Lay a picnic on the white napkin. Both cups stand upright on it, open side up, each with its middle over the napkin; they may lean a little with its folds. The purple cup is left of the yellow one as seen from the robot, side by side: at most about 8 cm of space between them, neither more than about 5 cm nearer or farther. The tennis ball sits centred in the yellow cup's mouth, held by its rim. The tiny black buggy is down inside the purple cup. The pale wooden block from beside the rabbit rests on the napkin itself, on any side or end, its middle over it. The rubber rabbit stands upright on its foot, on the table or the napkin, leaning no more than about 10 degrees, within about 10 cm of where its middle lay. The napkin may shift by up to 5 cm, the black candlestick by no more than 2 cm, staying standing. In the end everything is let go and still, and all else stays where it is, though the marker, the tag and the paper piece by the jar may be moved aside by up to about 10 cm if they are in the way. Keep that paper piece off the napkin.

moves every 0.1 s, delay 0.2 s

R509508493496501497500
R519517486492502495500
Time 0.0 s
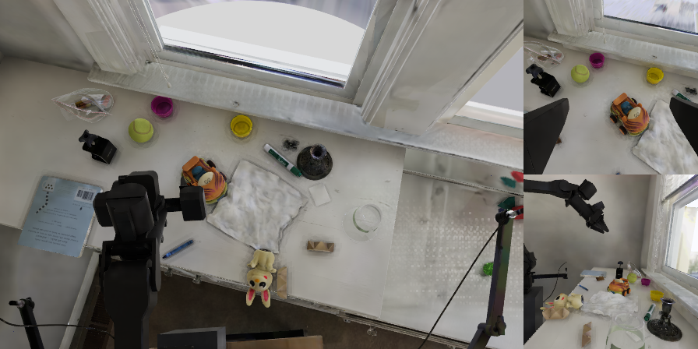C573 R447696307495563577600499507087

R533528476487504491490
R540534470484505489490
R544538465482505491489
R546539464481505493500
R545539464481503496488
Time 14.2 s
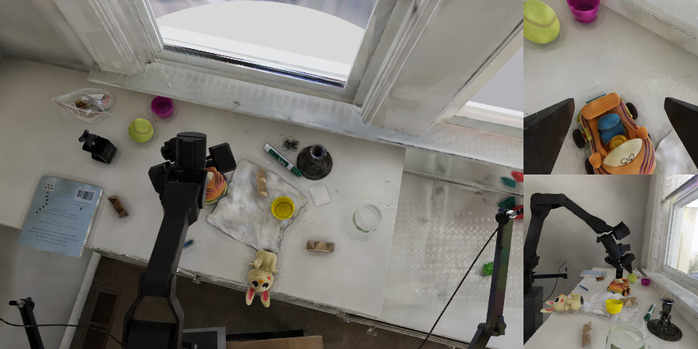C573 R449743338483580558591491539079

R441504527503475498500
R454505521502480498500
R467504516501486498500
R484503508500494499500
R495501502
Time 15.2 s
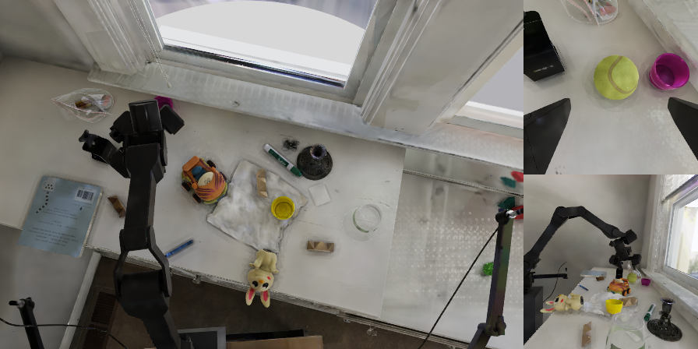C573 R423746350465579550570487570084

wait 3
R496509507
R492520514
R488524518
R487527518
R489524517
R491522516
R492517512
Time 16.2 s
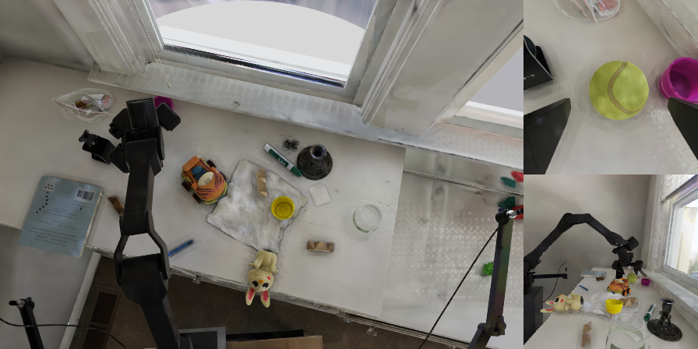C573 R418758357465579550570487571084

R493514510
R497508506500500500460
R499502502500500500460
R500500500500500500471
R499500500500500500486
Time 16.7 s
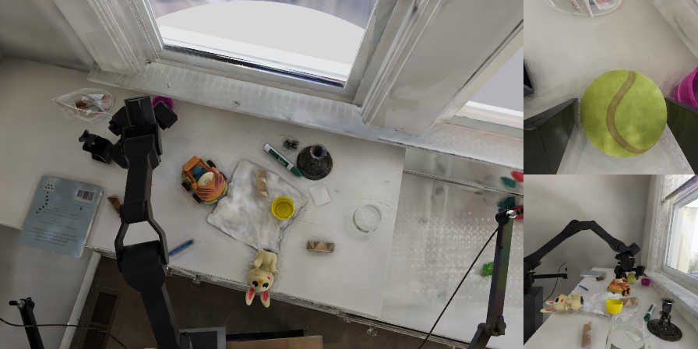C573 R416763361465579550570487571057

R500499501501500500487
R500500500500500500487
R504488498500501500490
R508475496499502500490
R520462489497509500490
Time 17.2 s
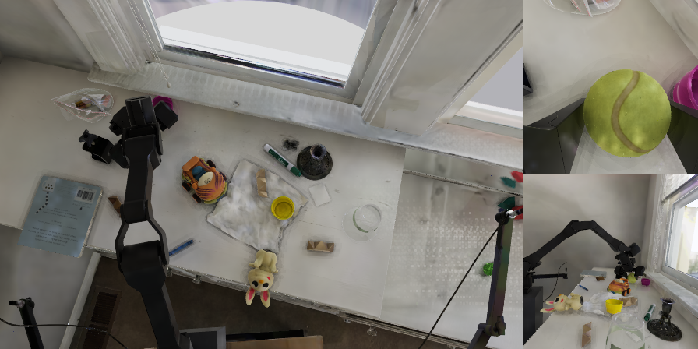C573 R416763361465580549570487570056

R531455484496517501490
R543459477494521502490
R550464472493522502490
R557474468493523502490
R560482467493523501490
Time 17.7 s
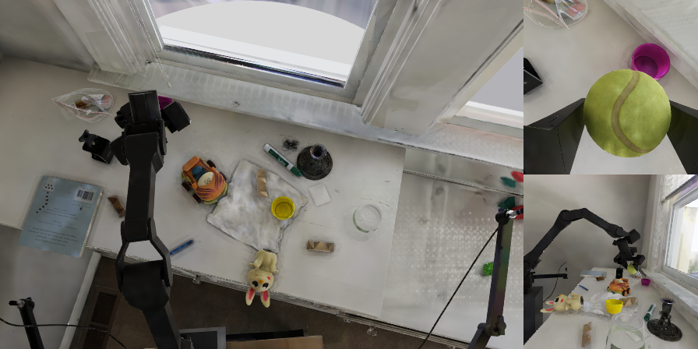C573 R432743352477583550586494550055

R561492467494522501490
R562497466494522501490
R562501465494523502490
R563500465495523502490
R563502465495523502490
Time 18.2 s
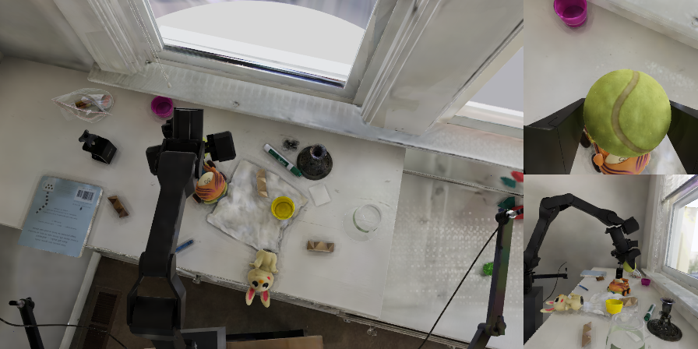C573 R463737336495588546599499513055

R562502466495523502490
R562506466495523502490
R561508466495523502490
R558516467496522501490
R555521470496521501490
